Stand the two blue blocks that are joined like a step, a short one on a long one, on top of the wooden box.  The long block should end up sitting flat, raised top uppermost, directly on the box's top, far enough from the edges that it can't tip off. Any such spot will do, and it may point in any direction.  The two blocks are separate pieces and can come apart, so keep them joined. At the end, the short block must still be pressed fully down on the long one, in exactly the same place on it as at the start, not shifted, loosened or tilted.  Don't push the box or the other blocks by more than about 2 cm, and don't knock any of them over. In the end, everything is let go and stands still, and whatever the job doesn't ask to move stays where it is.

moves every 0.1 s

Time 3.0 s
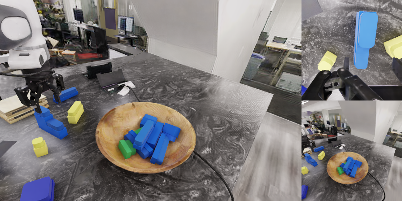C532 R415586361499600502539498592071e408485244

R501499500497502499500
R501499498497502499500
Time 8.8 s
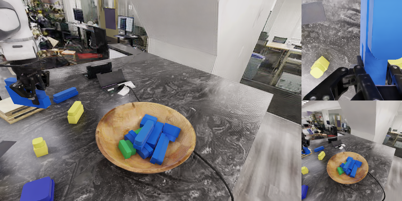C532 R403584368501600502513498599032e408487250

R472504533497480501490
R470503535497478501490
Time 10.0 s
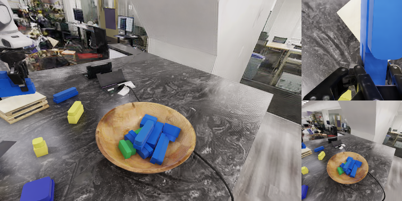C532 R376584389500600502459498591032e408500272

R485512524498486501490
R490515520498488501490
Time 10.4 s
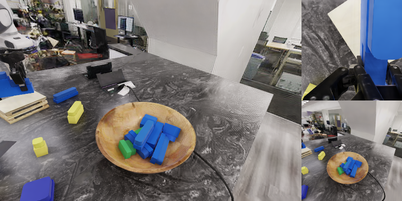C532 R372586392500600502450498587032e407504277

R497516513498491500490
R497515511498492500490
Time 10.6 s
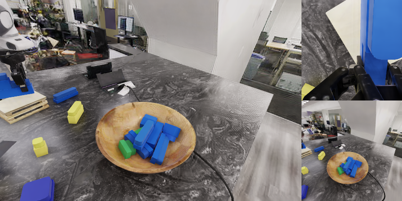C532 R371588394499600501446499584032e406506279

R498514511498492499490
R498514511498492499490
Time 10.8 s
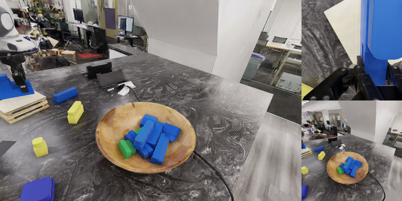C532 R370590394500600501443499582032e406507280

R498513510498493499490
R500511508498494500490
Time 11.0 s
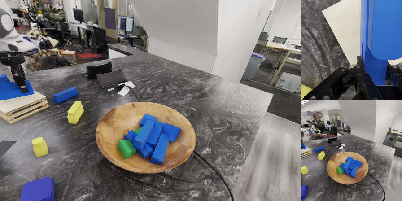C532 R369591395500600501441499581032e406508281

R502509507498496500490
R504508506499497500490
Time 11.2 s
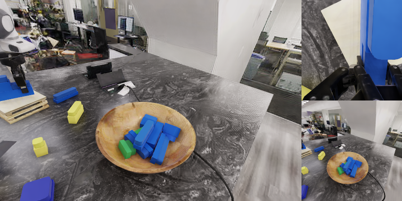C532 R369591395499600501440499580032e406508281

R504507505
R504507505
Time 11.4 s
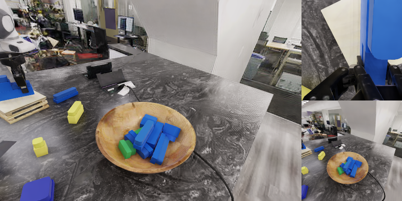C532 R369591396499600501440499580032e406509281

R504507505
R504506504
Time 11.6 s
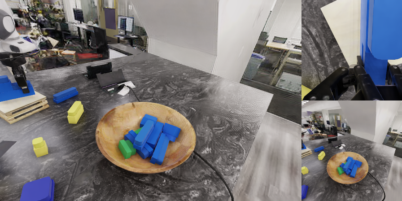C532 R369592396500600501439499579032e406509282

R503504503
R502502502
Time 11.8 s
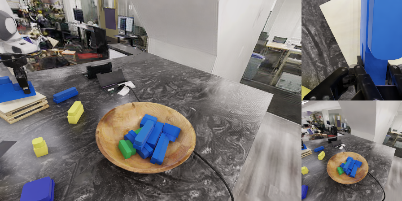C532 R369593397500600501438500579032e406510282

hold
hold
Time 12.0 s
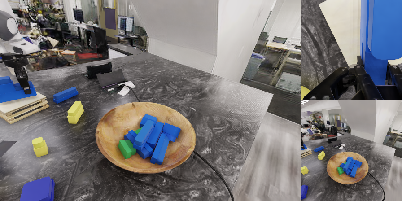C532 R370593397500600500438500579032e406511283

R500498499
R500499498
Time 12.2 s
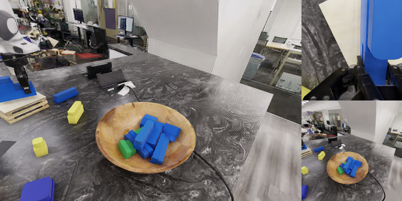C532 R370593397499600500438500579032e406511283

hold
hold
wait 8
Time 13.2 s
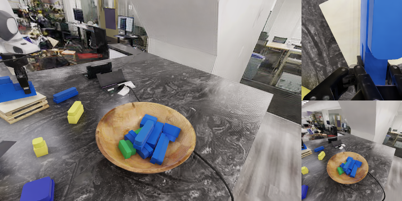C532 R370593397499600500438500579032e406511283

hold
hold
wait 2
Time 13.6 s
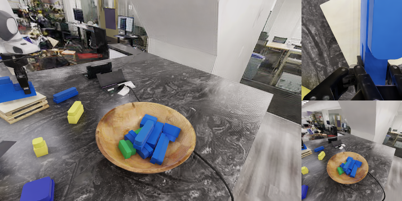C532 R370593397500600500438500579032e406511283

hold
hold
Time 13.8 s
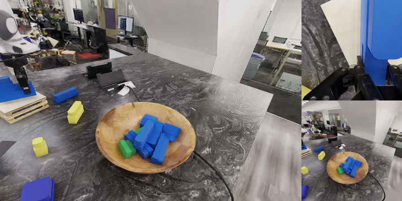C532 R370593396500600500438500579032e406510283

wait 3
R499503502
R499506502
R499507502
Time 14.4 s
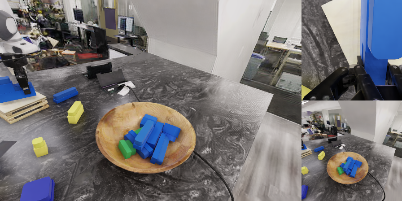C532 R370593396500600500438500579032e407510283

R499509502
R499510503
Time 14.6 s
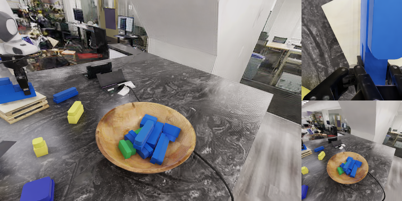C532 R370594396500600499438500578032e407510283

R499510503
R499509504
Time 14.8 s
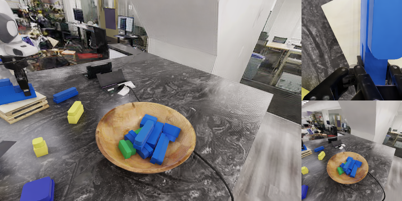C532 R370595396500600499438501578032e407510283

R499507504
R499505505
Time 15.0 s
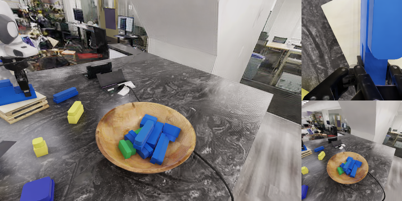C532 R370596396500600499438501578032e407510283

R499504505
R499503505
R498503505
R498503505
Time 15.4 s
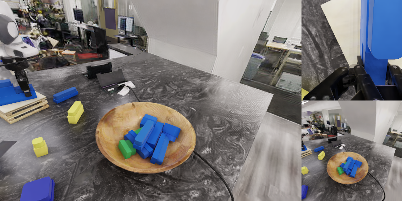C532 R370596396500600500438500578032e407510283

R498503504
R498503503
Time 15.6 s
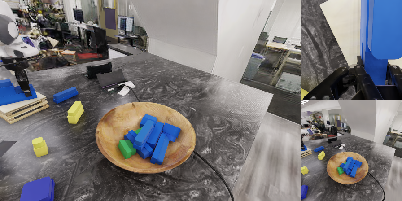C532 R370596396500600500438500578032e407510283

R498503503
R498503503
R498503503
R498503503
R498502502
R499502502
R499501502500501500539
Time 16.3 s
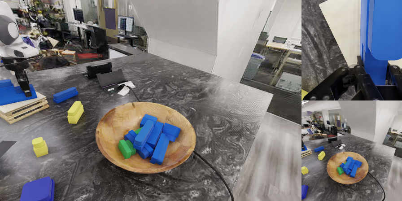C532 R370596396500600500438500579032e407511283

R499500502500501500539
R499499501500500500539
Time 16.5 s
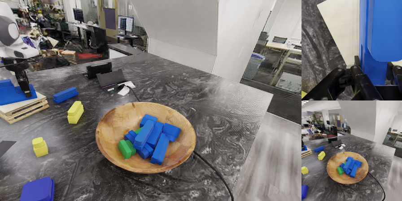C532 R369597397499600500439499579044e407511283

R501497500499500499531
R502486499499500499522
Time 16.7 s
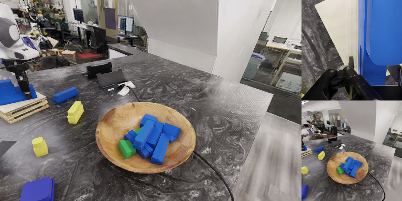C532 R369598397499600500439499579062e407511284

R503476499499500499513
R503462497499500499505
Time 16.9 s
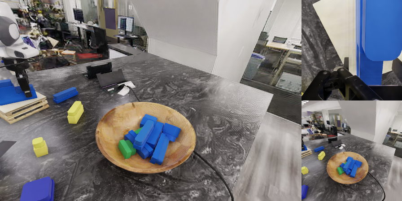C532 R369596398499600501439498579071e406512284

R503452495
R503443492
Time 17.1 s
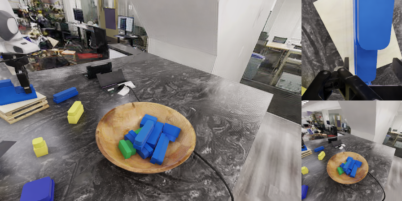C532 R369591399499600502440498580071e406511283

R502436490
R502435488497499500500
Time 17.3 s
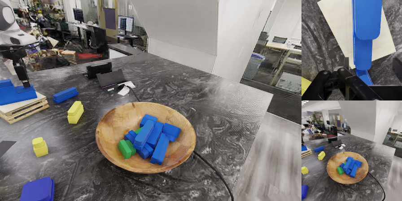C532 R370583400501600502440498580071e405511283

R501437487497498501500
R500454487497498501500
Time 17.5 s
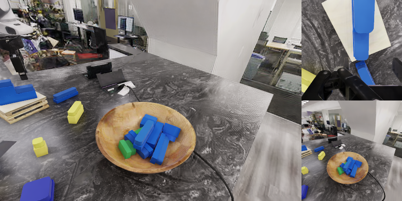C532 R370575400501600503441498581071e404510282

R499470487496497501500
R499484487496497502500
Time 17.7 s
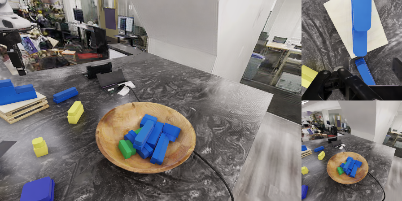C532 R370572400501600503441498581071e403510282

R500490488496496502500
R501492488496497502500
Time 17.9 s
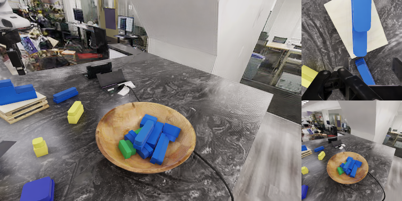C532 R370571399501600503441499581071e403510282

R501492488496497502500
R501492490497497501500
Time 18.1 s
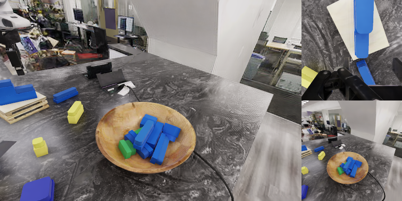C532 R369571398500600501440499580071e403510282

R501493493498498501500
R502495495
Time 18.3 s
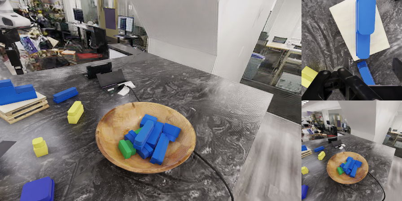C532 R370570397499600500439500579071e403510282

R501497497
R501499498
